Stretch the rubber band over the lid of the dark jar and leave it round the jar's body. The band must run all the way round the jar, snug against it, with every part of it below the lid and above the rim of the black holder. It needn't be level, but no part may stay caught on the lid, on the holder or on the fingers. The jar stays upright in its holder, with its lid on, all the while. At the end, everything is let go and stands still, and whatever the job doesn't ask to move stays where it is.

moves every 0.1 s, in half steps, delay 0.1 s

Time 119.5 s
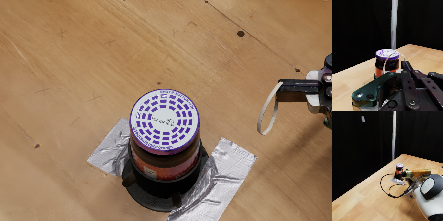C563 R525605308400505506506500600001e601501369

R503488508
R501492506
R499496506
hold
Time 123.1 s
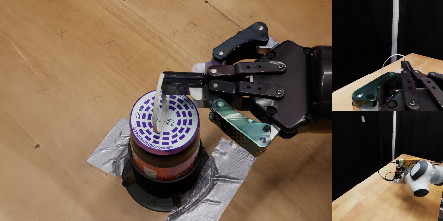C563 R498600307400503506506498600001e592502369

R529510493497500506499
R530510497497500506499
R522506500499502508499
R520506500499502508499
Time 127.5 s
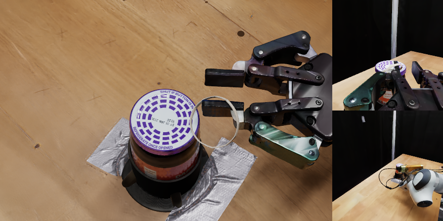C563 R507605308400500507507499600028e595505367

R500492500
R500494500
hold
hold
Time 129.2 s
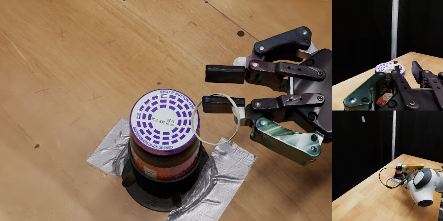C563 R507604308400500506506500600028e595504367

R505522493460500502500
R505528491456500503500
R505530489454500503500
R503530488454500503500
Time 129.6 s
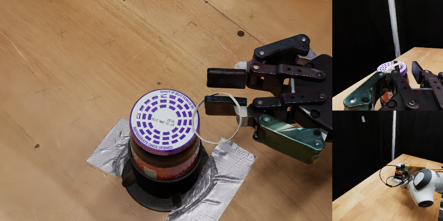C563 R508605308400501506506521598028e596505367

R501526486454502503500
R500524484452502503500
R498524484452502503500
R499526486452502503500
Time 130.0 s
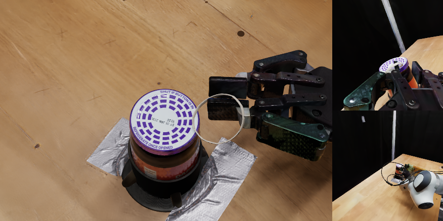C563 R509607308400501505505541591028e596506366

R499526488452502503500
R499526488454502503500
R499526488454502503500
R499526486454502503500
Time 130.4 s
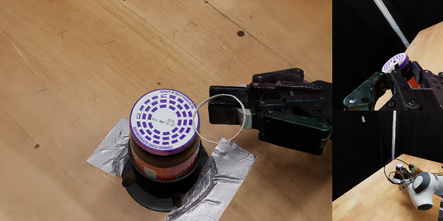C563 R509609307400501505504561579028e596508365

R499524488464504504500
R497520488476504503500
R497512488488504501490
R497506488494504501490
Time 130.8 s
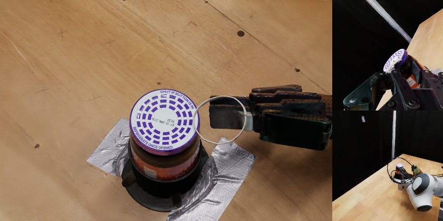C563 R509611306400501504503574568026e596509364

R499502486498504500483
R499500486500504500491
R499498486502504500483
R499498486506504499491
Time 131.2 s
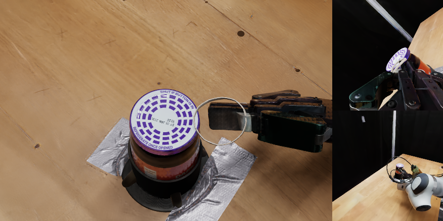C563 R509610304400500504503574567008e596509364

R501494488522504502493
R503492490536504502500
R507490491547506503500
R509486493553506506500
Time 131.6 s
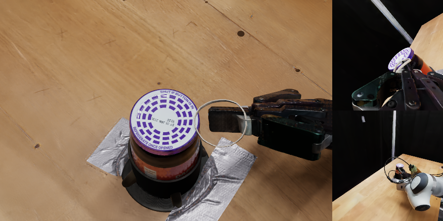C563 R509609303400500504503567574000e596509364

R515488494555506506500
R521490494555506506500
R527492493555506506500
R529494493555506506500
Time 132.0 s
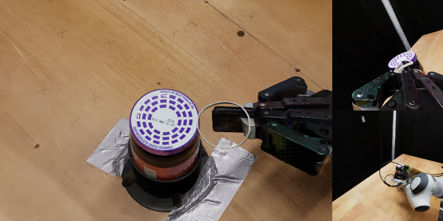C563 R510608302400498504503542591000e596509364

R524496495541506506500
R522500500539508504500
R520504502540508502500
R519504504532508503500
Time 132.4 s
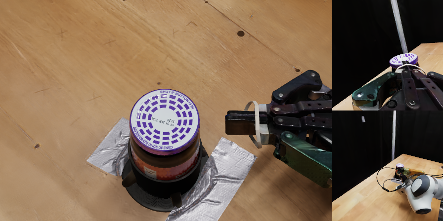C563 R513607301400498503502524597000e597510364

R521506504536508502500
R525506505540510500500
R523506506532510501500
R519502506520508502500
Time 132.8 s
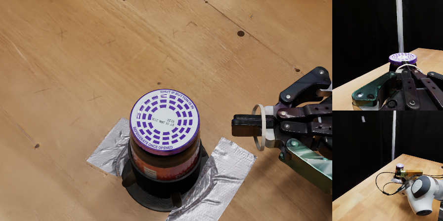C563 R515608301400499503503504600000e598510364

R513500507513508505500
R509500507507508505500
R509500507505508506500
R509500507504508504500
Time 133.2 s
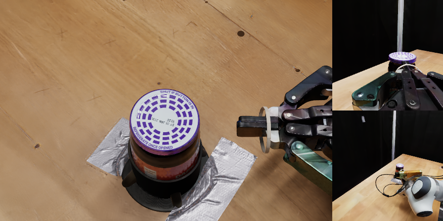C563 R515608301400498503503501600000e598510363

R508502503502506504500
R506502499
hold
hold
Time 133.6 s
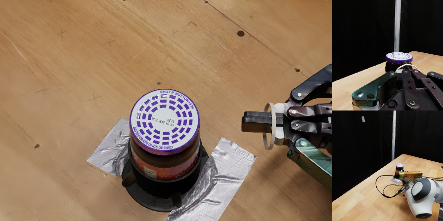C563 R516608302400497505505500600000e599511363

hold
hold
hold
hold
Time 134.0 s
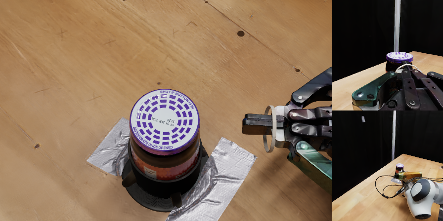C563 R516608301400496506506500600000e599512362

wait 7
R496500500500500496520
R494502501499500494520
R492502501499500492538
R492504499499500490529
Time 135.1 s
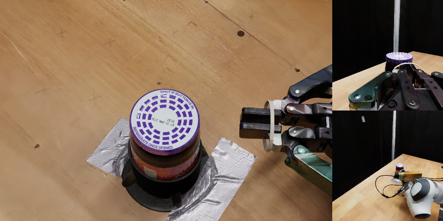C563 R516608302400496506506500600015e599512363

R486508498499498488537
R482510498501498486528
R476510499501498486535
R474508497501498486527
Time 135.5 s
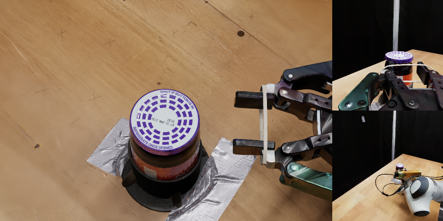C563 R514609302400499507507500600049e597511363

R474508497499496486534
R473508495499496486525
R457508495500494480517
R441508494499494476508
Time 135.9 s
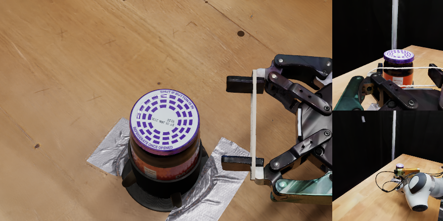C563 R509611303400504509509500600083e594510364

R437506495499494474500
R439502494499494474500
R447502494499492476500
R453502491497492476500
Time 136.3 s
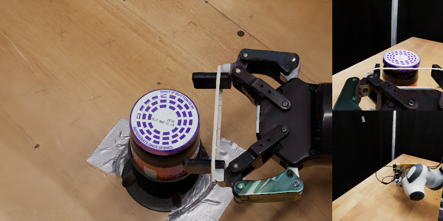C563 R500612304402516509510500600087e589507367

R467506491499492468500
R477510490498492458500
R485510492497494452500
R492510497496496448500
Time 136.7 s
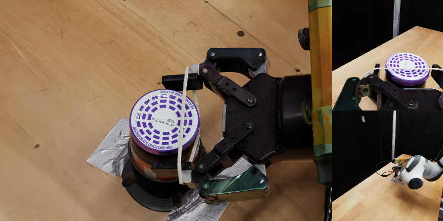C563 R494614303405531508508499600087e584503371

R494508499496496446500
R496510500496496446500
R496508500494496446500
R494506501494496448500
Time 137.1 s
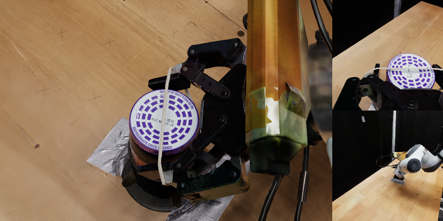C563 R491616303417555507508499600087e578498377

R494504499495496450500
R492502497495496450500
R489502493495496452500
R487500491495494452500
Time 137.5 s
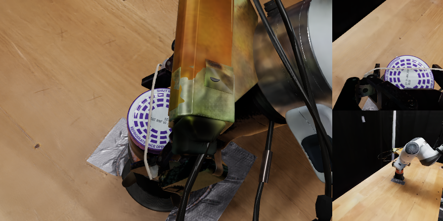C563 R491618304437578506509499600087e571495383

R483500492495494454500
R481500492493496454500
R473500491493496452500
R467502491493496450500
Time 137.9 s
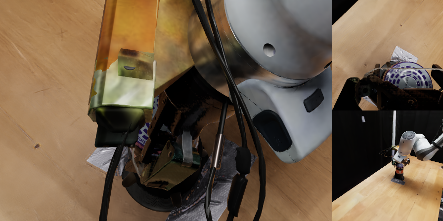C563 R491618304456590505508498600087e565495388

R461506492495496452500
R459510492497498456500
R461510488498498462500
R460510486496498464500
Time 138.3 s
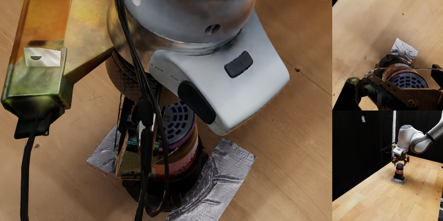C563 R489618305483599502507499600087e556498392

R459508488496498466500
R453506491496500466500
R453504493496500478500
R455504491497500488500
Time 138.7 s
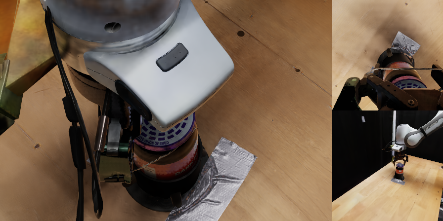C563 R488619304499600502506498600087e551503393

R459504492
R465502496
R466500498
R464498500
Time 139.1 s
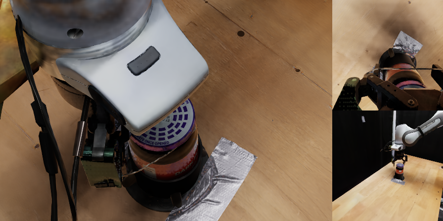C563 R487620304504600501506499600087e548506393

R464498500
R464498500
R464500500
R464500500
R464512500497500494500
R464524500497500488500
R466530500496502484500
R466534500496502484500
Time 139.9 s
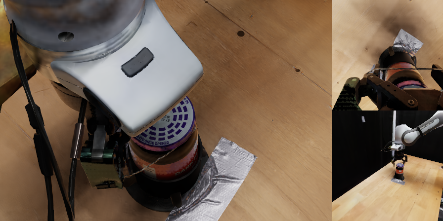C563 R488621304509600501506498600087e547509393

R468534497496502484500
R470534497496500484500
R480526498497500490500
R490520497
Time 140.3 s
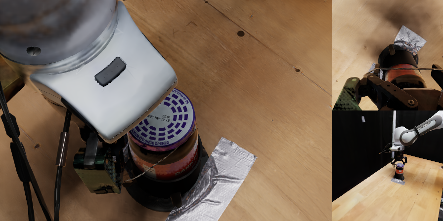C563 R489624303517599500506499600087e544513392

R510512499499502506500
R528506499499502514500
R526502503501502526500
R517498510502502538500
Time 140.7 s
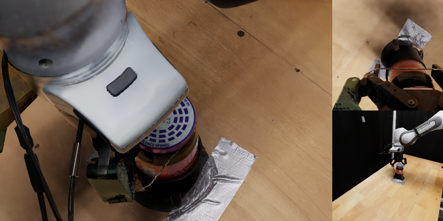C563 R493625301518598499505500600087e545512392

R511494513505502546500
R515494512503502548500
R515496510504502554500
R515498510502502558500
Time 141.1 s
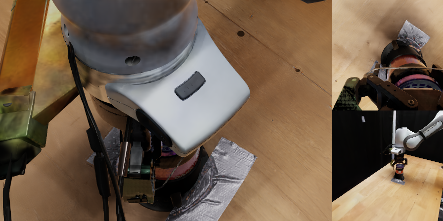C563 R494624302499600501505499600087e550505392

R515498508502502560500
R519498506500502560500
R523500504500500556500
R523502504500500554500
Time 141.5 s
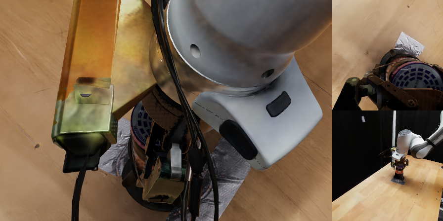C563 R494623302469595504506498600087e560499388

R523502504498500555500
R523504504498498553500
R525504503498498553500
R526504503499498550500
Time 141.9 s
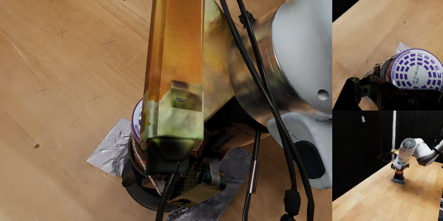C563 R494623302440580505506498600087e570497381

R531500505502500552500
R539500504502500552500
R544502499502498552500
R548504497502498552500
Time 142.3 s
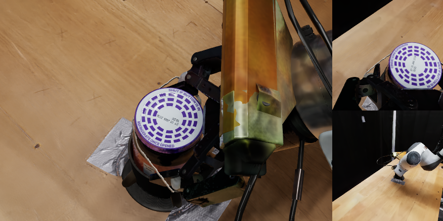C563 R495620303421561507507498600087e578499376

R550504497502498554500
R552506494500496554500
R553508492499494550495
R553508490499494546495
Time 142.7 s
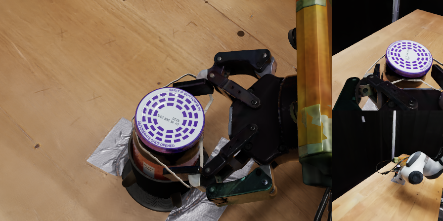C563 R498618304409540509509498600086e585502371

R551504487501494546500
R551502485501494546500
R552502482499492546500
R555504484499492546500
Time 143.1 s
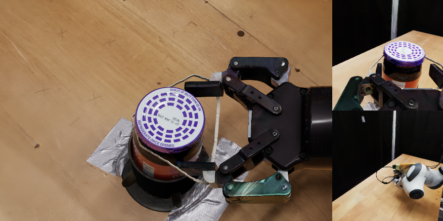C563 R500616304402518509509498600081e591509365

R563506483500492536500
R571506482499492528500
R576504480498492520500
R576502480498492514500
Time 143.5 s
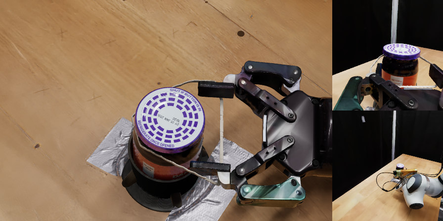C563 R506616304400500508508498600082e597516360

R567498485497496510500
R550496493497498506500
R536496496496500504500
R528496499
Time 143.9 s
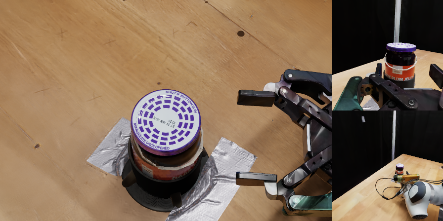C563 R514615301400496506506498600082e602518360

R526496499
R528494499
R530494499
R532492499
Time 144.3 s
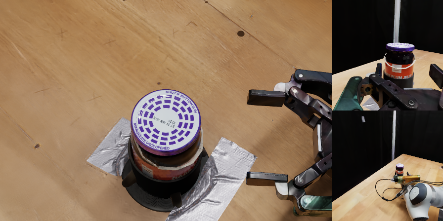C563 R516615301400496506507498600082e603518360

R526492499
R520494500
R514494501
R512494503
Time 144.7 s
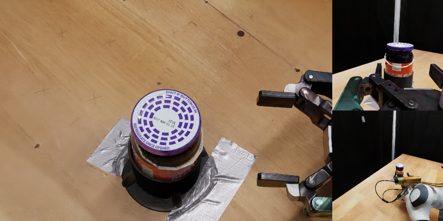C563 R518615301400496506506498600082e604518360

R510494503
R510494503
R510494501
R508496501
R506496501
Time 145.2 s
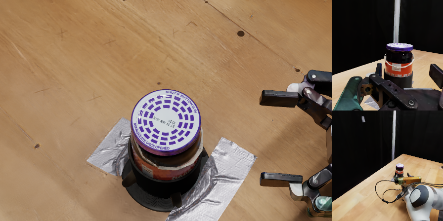C563 R519615301400495506506499600082e604518360

R502498504
R500498504
R498500504
hold
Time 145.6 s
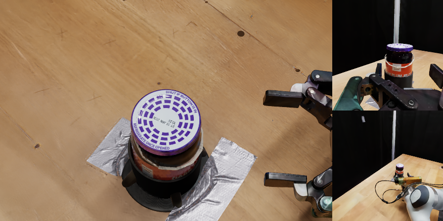C563 R520614301400495506506499600082e604517360

hold
hold
hold
hold
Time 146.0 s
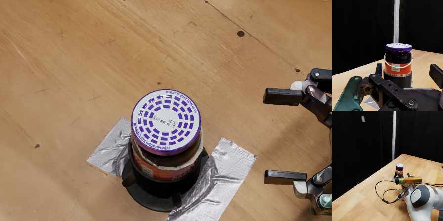C563 R520614301400495506506499600082e604517360

hold
hold
hold
hold
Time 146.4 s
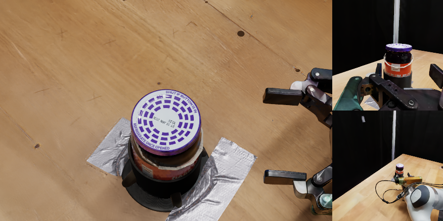C563 R520614301400495506507499600082e604517360

hold
hold
hold
hold
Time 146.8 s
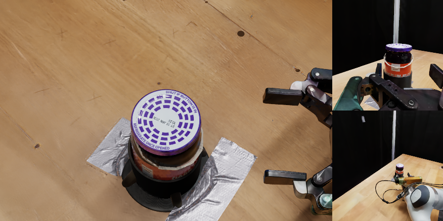C563 R520614301400495506507499600082e604517360

hold
hold
hold
hold
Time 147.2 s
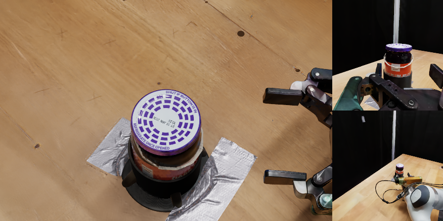C563 R520614301400495506507499600082e604517360

done
